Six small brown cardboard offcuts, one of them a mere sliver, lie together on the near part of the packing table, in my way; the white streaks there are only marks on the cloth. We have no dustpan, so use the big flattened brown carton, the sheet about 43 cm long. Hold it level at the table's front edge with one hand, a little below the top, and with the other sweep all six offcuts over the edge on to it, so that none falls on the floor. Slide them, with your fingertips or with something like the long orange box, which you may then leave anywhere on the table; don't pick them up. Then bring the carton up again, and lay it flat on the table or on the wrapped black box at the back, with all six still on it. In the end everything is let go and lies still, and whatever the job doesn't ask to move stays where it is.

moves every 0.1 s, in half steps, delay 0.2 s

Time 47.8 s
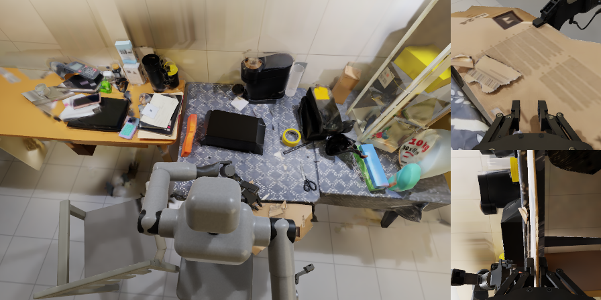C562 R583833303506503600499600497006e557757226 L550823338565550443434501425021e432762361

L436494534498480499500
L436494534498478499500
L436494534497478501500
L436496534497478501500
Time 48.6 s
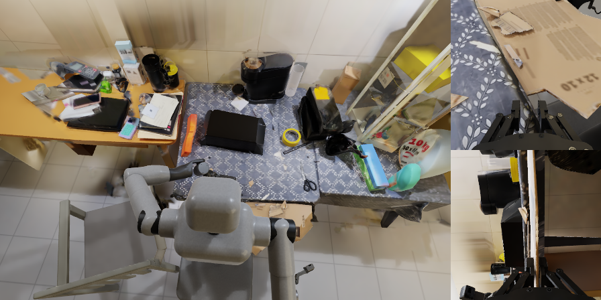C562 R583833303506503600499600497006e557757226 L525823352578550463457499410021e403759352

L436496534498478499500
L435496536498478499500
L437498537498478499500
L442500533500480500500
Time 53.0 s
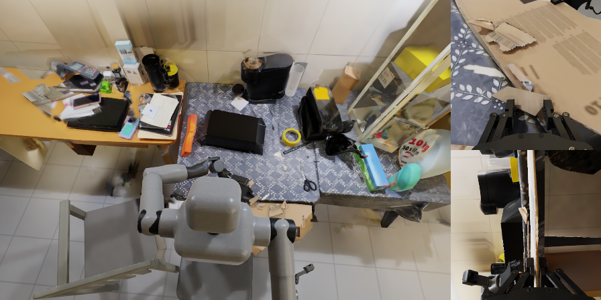C562 R583833303506503600499600497006e557757226 L543828349570550449441499419034e425766357

L548500450501520498500e565512496
L538482458500514500500e541508496
L532456466498508499500
L509464504499500497500
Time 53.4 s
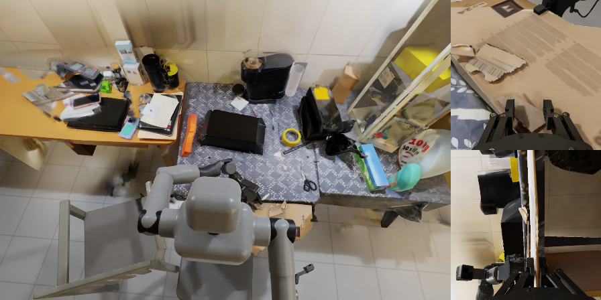C562 R583833303506503600499600497006e557757226 L552828340561551439430500429034e438767358

L488482535498494499500
L473496561499490502500
L472494570500490500500
L470494574498488499500
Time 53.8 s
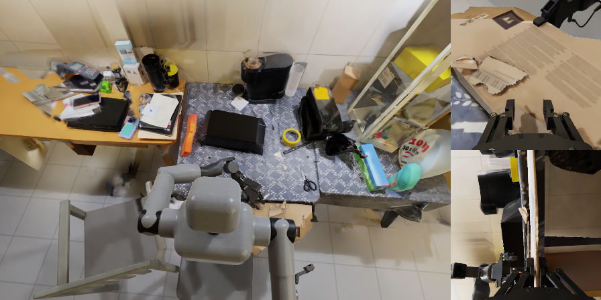C562 R583833303506503600499600497006e557757226 L553824341562550439430500429034e438767359

L480494547498492499500
L479496546500494500500
L475492555500492500500
L469494575499488502500
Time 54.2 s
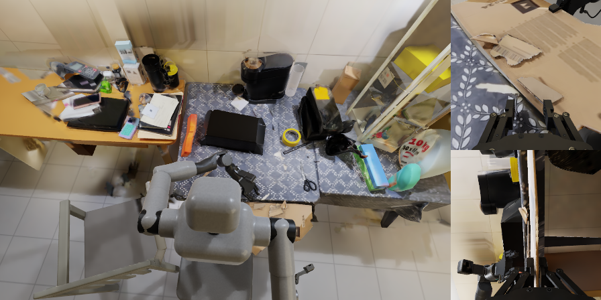C562 R583833303506503600499600497006e557757226 L548824352565550443435499424034e435765359

L480494547497492501500
L482496548498492499500
L477496552498492499500
L474498560500492500500
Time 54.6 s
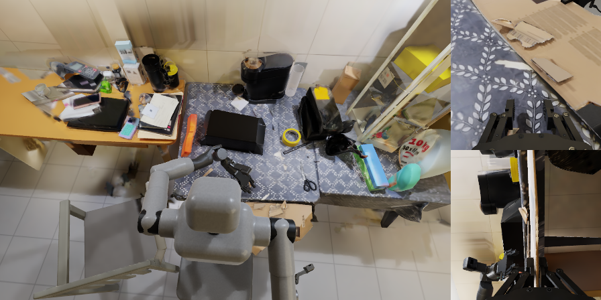C562 R583833303506503600499600497006e557757226 L543824363568550446439497421034e432764360

L482496545500494500500
L487502534
L489508527e507488507
L493508522500498500500e509488508
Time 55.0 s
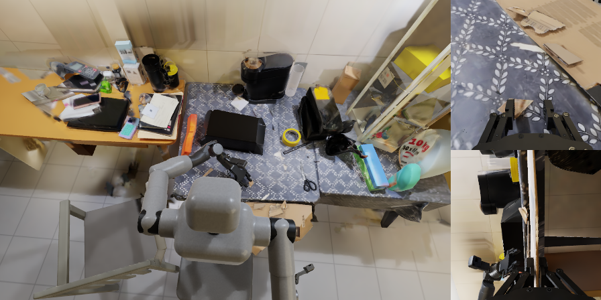C562 R583833303506503600499600497006e557757226 L538825372570550449443497418034e432763361

L493510517
L497506512
L499502509
L499506504
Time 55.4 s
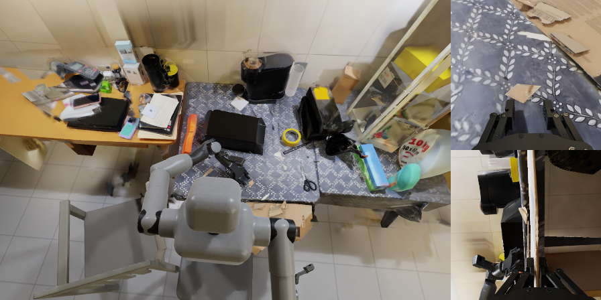C562 R583833303506503600499600497006e557757226 L537827376570551450444497417034e434762362

L501508503
L500510500
L501506498e504492505
Le499492504
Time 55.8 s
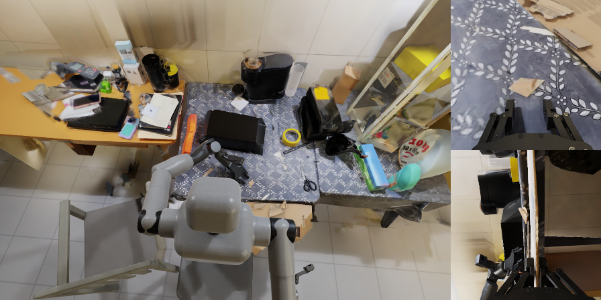C562 R583833303506503600499600497006e557757226 L536829378570551450444497417034e435762362

L497504501
L497504501
L497504501
L497504501
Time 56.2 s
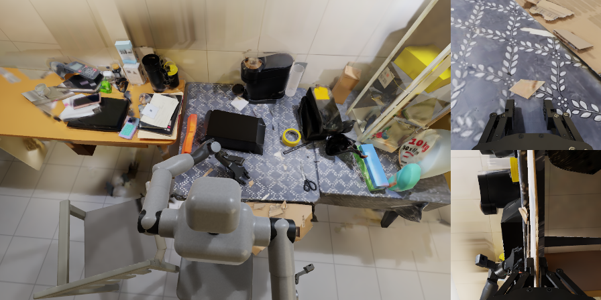C562 R583833303506503600499600497006e557757226 L537829377571550450444497417035e436761362

L497504501
L497504501
L500502500500498500488
L503500499500496500488
L515498488500498500491
L524498478
L538498465500506500500
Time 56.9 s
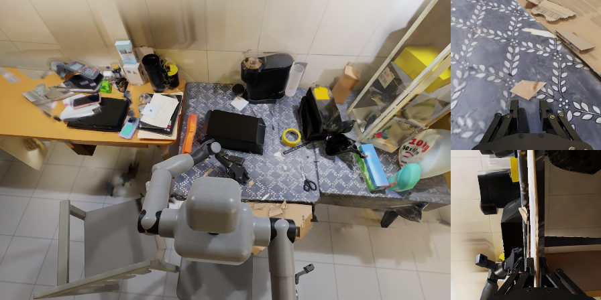C562 R583833303506503600499600497006e557757226 L538829377571550451445497417024e436762362

L546498456500510500500
L550496454501510498500
L549496456501506498500
L547496452500506500500
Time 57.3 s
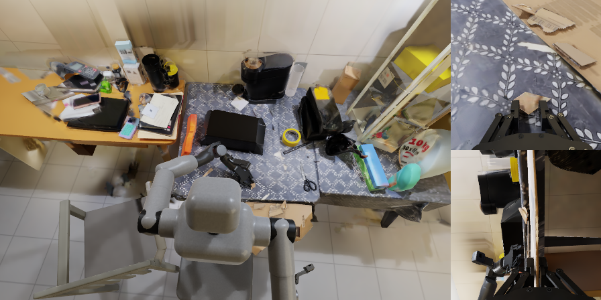C562 R583833303506503600499600497006e557757226 L545829371570550449442497419023e440762362

L545496448500510500500
L543496447501510498500
L542496449499510497500
L538496446499512497500
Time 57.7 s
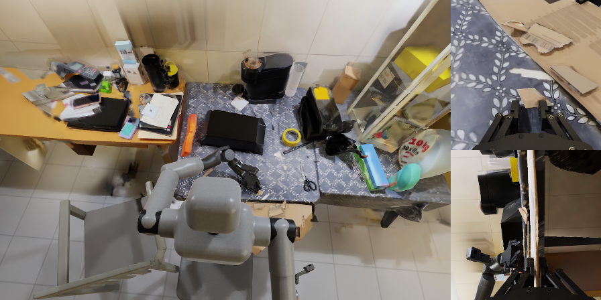C562 R583833303506503600499600497006e557757226 L554828362567550446438498422023e446763361

L538498444501512498500
L533498443501510498500
L532498442501510498500
L528498440501508498500
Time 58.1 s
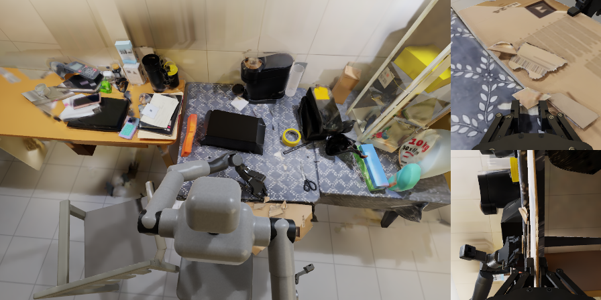C562 R583833303506503600499600497006e557757226 L562828352564550441433500426023e452763359

L528498437500506500500
L522480445
L517462456
L493464488
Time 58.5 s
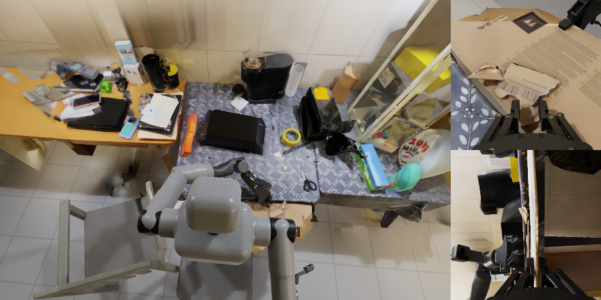C562 R583833303506503600499600497006e557757226 L567828341561550439430500429023e455764358

L467476517499498497500
L447490536500492500500
L440490539500490500500
L439492541498490499500e428508500
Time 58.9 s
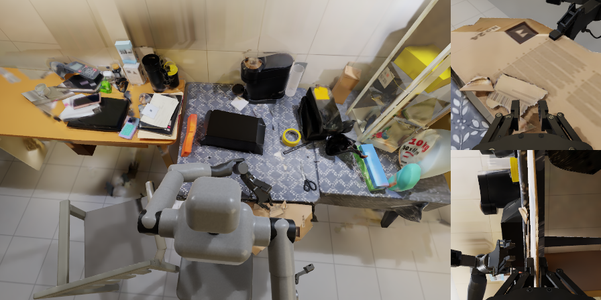C562 R583833303506503600499600497006e557757226 L564823339562550439430500429023e449763360

L439492541498490499500e430510496
L438492538498490499500
L438494538500490500500
L437494540498490499500
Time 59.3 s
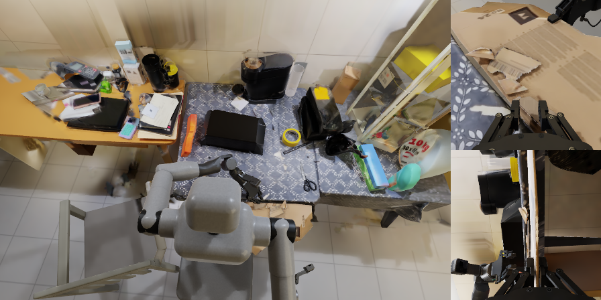C562 R583833303506503600499600497006e557757226 L552823347565550444435499424023e436764360

L439492541499490497500
L437494540501490498500
L437494540500490500500
L436492541498488499500
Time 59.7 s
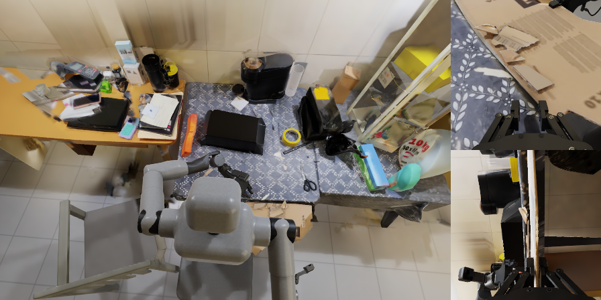C562 R583833303506503600499600497006e557757226 L539823355569550448440499420023e423763359

L436492541498488499500e446498480
L437494540500490500500e450498478
L438494538498490499500
L437494540499490497500
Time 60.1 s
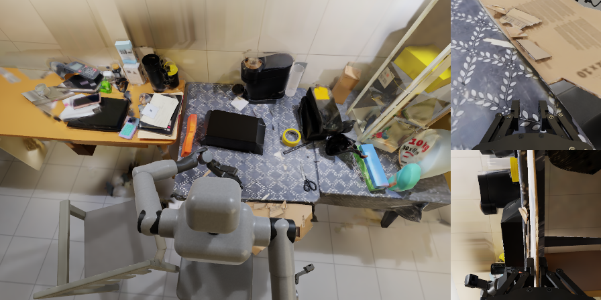C562 R583833303506503600499600497006e557757226 L526823363573550453447499415023e412761357

L437496540500488500500
L437496540500488500500
L437494540498490499500
L436494541498490499500
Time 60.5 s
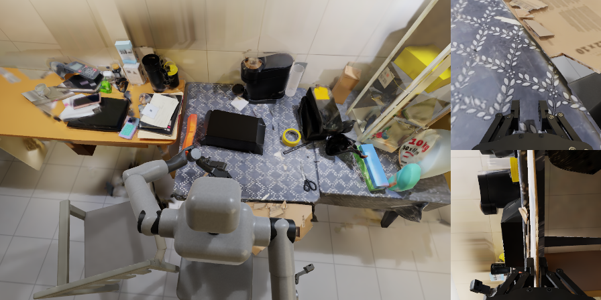C562 R583833303506503600499600497006e557757226 L514823370576550459453498412023e404759353

L436496541500488500500
L436496541500488500500
L434496540500490500500
L435496543500490500500
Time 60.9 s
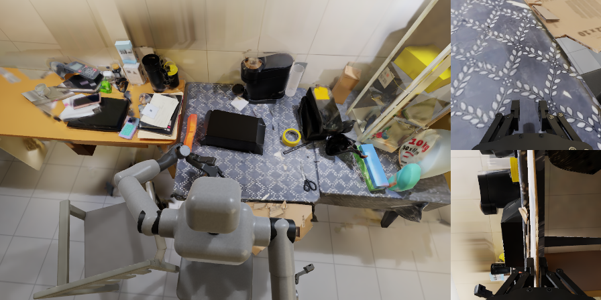C562 R583833303506503600499600497006e557757226 L501823378579550464460498408023e397757350

L436496541500488500500
L438496543501488498500
L441498538501490498500
L449500533500492500500
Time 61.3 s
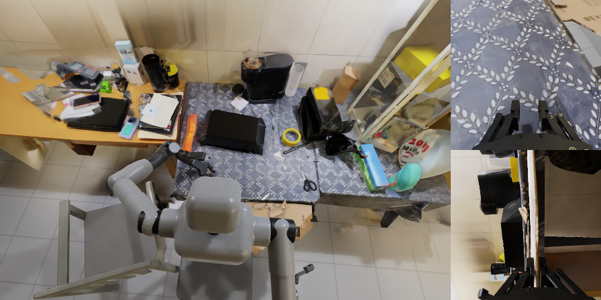C562 R583833303506503600499600497006e557757226 L490823385581550469466497406023e393755347

L464498524
L475504519500496500500
L480508515
L485510512
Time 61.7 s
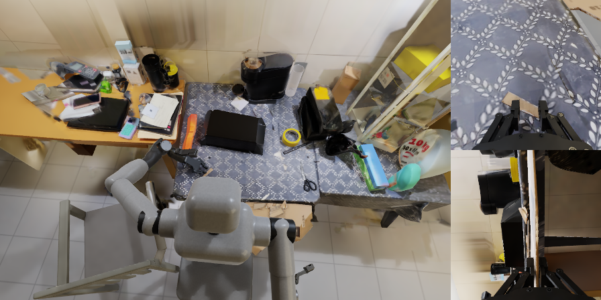C562 R583833303506503600499600497006e557757226 L479824391582550473471497404023e391754346

L492508509e505492511
L493506507e505490511
L493506507500498500500
L497506505
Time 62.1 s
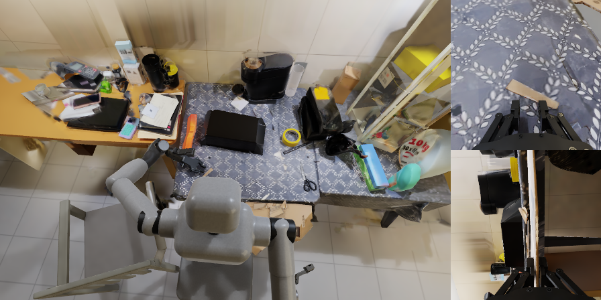C562 R583833303506503600499600497006e557757226 L476826393583550474472497404023e392754347

L501508503
L502510501
L502506501
L501504498e503494507
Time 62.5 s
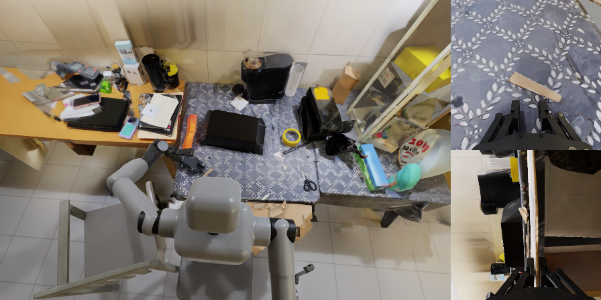C562 R583833303506503600499600497006e557757226 L475828394583550475473497404023e393754347

L499504497e501492506
L498504496
L498504496
L498504496
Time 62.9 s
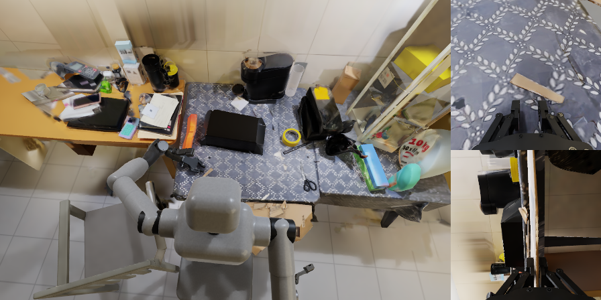C562 R583833303506503600499600497006e557757226 L476828394583550475473497404022e393753348

L498504496
L498504496
L498500499500504500512
L499498504500508500512
L516500501499504502508
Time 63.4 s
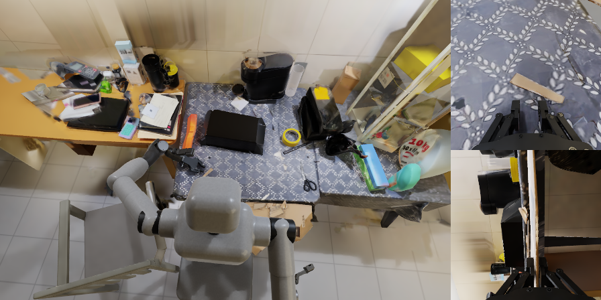C562 R583833303506503600499600497006e557757226 L475828394583550475473497404024e393753348

L532500492
L549502480
L558502474
L564500473
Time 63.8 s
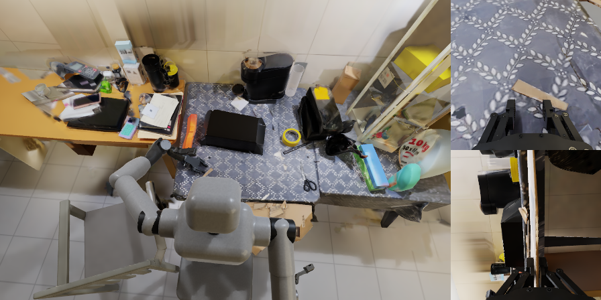C562 R583833303506503600499600497006e557757226 L479828394582550474471497404033e395754350

L565500471e514498512
L567500472
L564502473
L564502473
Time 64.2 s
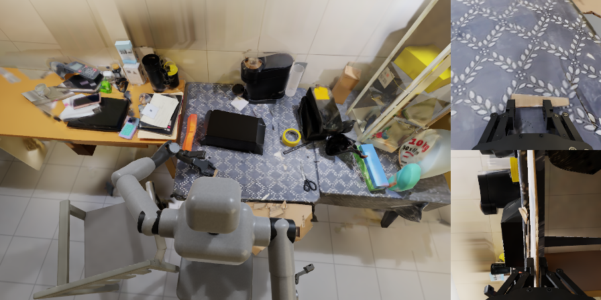C562 R583833303506503600499600497006e557757226 L492828390583550474471497404033e397754351

L564500473
L565500471
L564500473497504501500
L563500470498510499500
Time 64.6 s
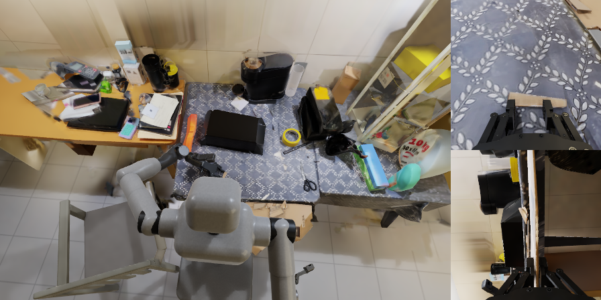C562 R583833303506503600499600497006e557757226 L504829386582550474471497404033e401755353

L564500473500514500500
L562500472500520500500
L561498471500524500500e563520518
L559498470500524500500e565520515
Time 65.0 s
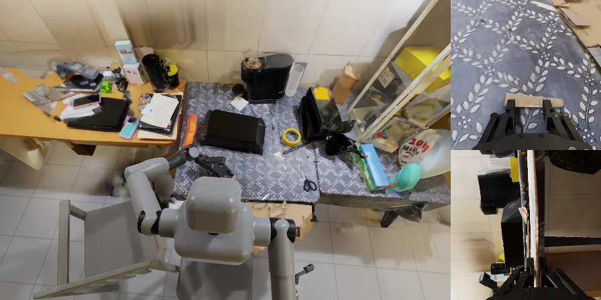C562 R583833303506503600499600497006e557757226 L517829380580550467464496407033e409758357

L560498468498522499500
L558498464501524498500
L556498463501524498500
L554498459501524498500
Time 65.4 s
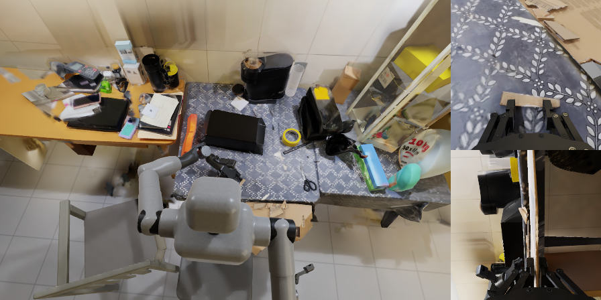C562 R583833303506503600499600497006e557757226 L528829374574550454449496414033e422761360

L552498458503526499500
L549498456503524499500
L547498455500520500500
L545498451500516500500
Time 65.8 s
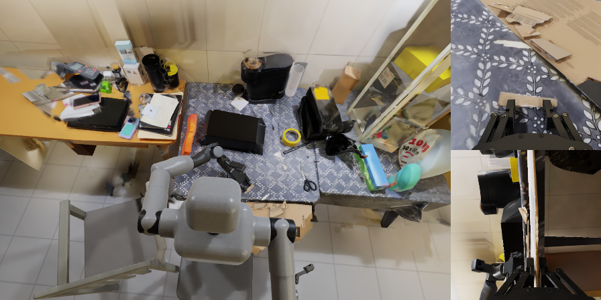C562 R583833303506503600499600497006e557757226 L539828366565550443435498424033e435761362

L545496448501514498500
L543496447501512498500
L541498446501512498500e537494498
L541498443502512497500e537494498
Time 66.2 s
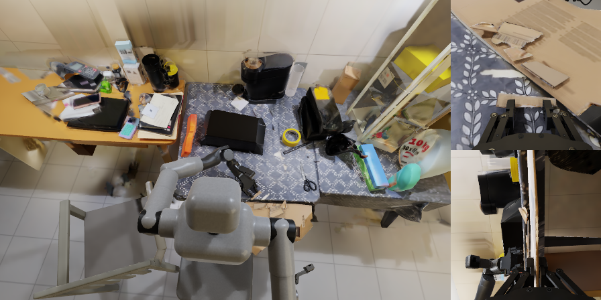C562 R583833303506503600499600497006e557757226 L548828356559550437427499431033e445762362

L537498445504514498500
L521498466501508498500
L520498470500504500500
L520500470500504500500
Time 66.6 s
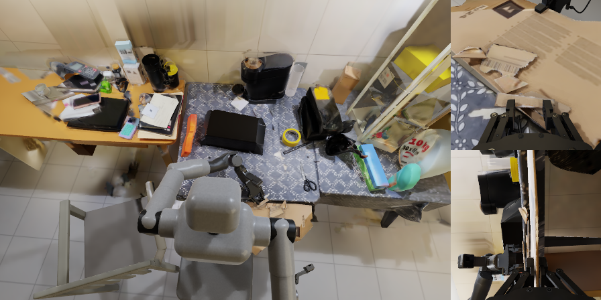C562 R583833303506503600499600497006e557757226 L555828346555550433422501437033e452761361

L522498464
L516498477
L516478477
L520460470
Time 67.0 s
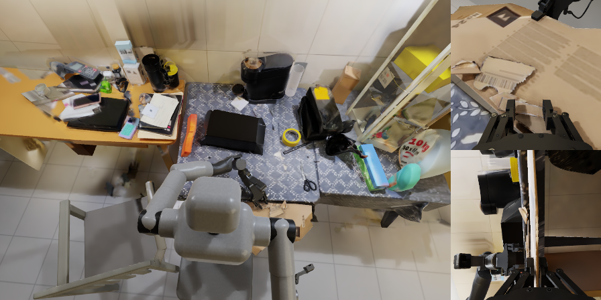C562 R583833303506503600499600497006e557757226 L558828341553550432421501439033e455762360

L513466480
L505484496
L501496503
L502496501
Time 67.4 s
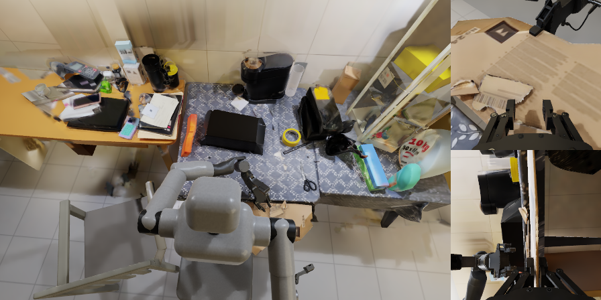C562 R583833303506503600499600497006e557757226 L561824336553550431420501439033e455760361

L502496501
L501496503
L502496501
L502496501
hold
L490488508501496503500
L480476515503490507500
L462458532508480510500
L448442538511474512500
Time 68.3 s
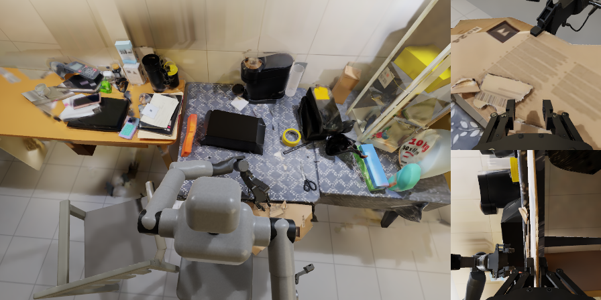C562 R583833303506503600499600497006e557757226 L560822337554551433422500437033e451759362

L441434542510470514500
L443432539510470514500
L442436540510472514500
L442434540511472512500e420470494
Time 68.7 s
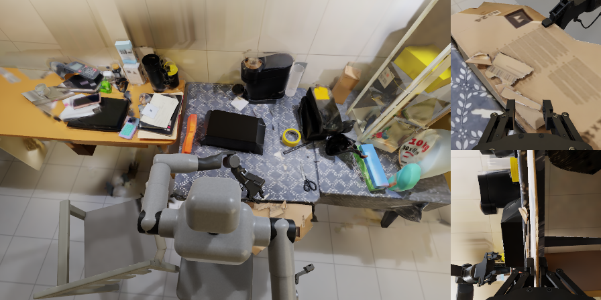C562 R583833303506503600499600497006e557757226 L550812346560561448437496423033e434751367

L443434541513470513500e426474491
L444434540510470514500
L444434540510470514500
L445436543513470513500
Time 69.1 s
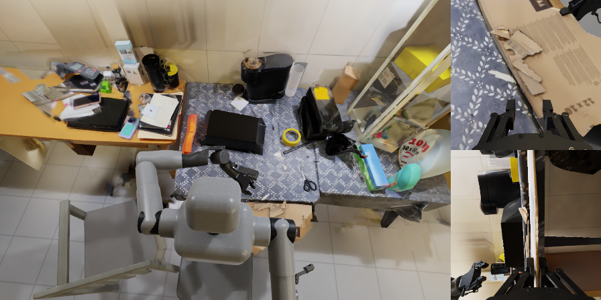C562 R583833303506503600499600497006e557757226 L539800354562571466455496411033e418745366

L457448532511478509500
L470460523507484507500
L485480512502492504500
L497492505
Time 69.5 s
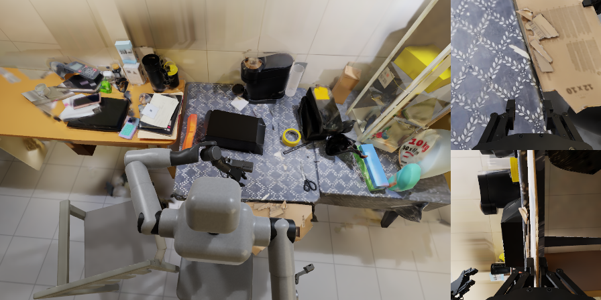C562 R583833303506503600499600497006e557757226 L529789361560578482473499404033e409739364

hold
hold
R500498500 L488490507500496500500
R499496497 L479480513500492500500
R501488496 L468466527503484499500
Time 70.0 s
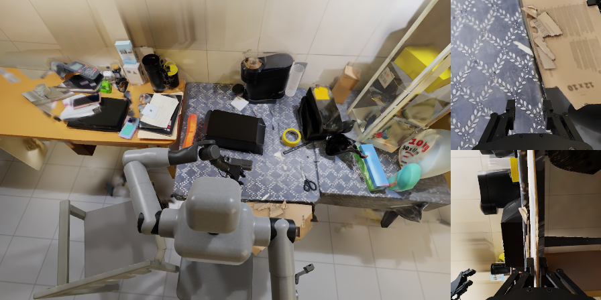C562 R583833303506503600499600497006e557756226 L527787363560579484476499403033e408738364

R499482494 L458458534501478498500
R502484494 L464464529501482498500e460474480
R503478495 L466468537502478497500e461474479
R502470497 L462468549503472495500
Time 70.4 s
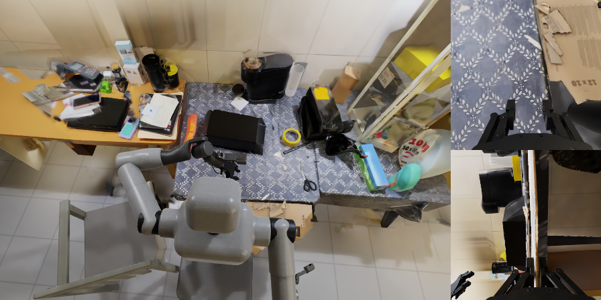C562 R583831303506502600500600498006e556755225 L521780367561578491487499401033e401737360

R501474496 L470478538502478497500
R501464503 L474480538503476495500
R502452511 L469476549503470492500e466490472
R501464506 L475484537502480494500e473478479
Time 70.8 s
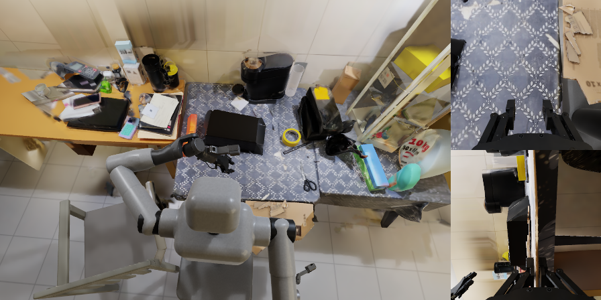C562 R583826304506502600500600498006e556750223 L514775375564577503503501400033e394734356

R499462516 L478488533502482497500
R499452533 L477486538503476495500
R498448535 L476482539503476495500
R496452538 L478484533502478494500e481484482
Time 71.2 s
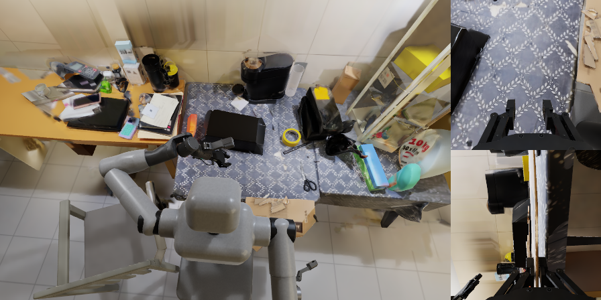C562 R583818307506503600500600497006e555744221 L510771383566574515520502402033e389732352

R496454545 L478484536502478494500e482480483
R495448554 L473486540503478495500
R495464535 L483490525502484497500
R492468538502500501494 L483488525502484497500
